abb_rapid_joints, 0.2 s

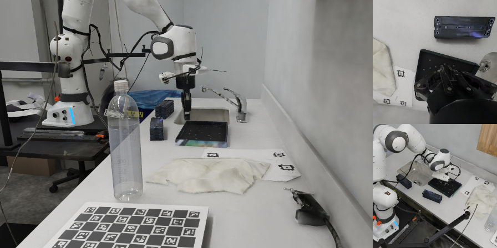R joints 9 16 -22 -133 12 149 -34, 514 -125 86, 2 0 -100, -20 98 -1, 17. Camera 635 -1264 387, -10 95 -28, 99 11 -1
MoveAbsJ [9.2,15.9,-22.0,-132.7,12.4,149.3,-34.1], vmax, fine, tool0;
g_MoveTo 17.2;

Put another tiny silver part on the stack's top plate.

MoveAbsJ [9.0,24.1,-20.5,-120.9,14.5,143.9,-32.0], vmax, fine, tool0;
g_MoveTo 17.5;
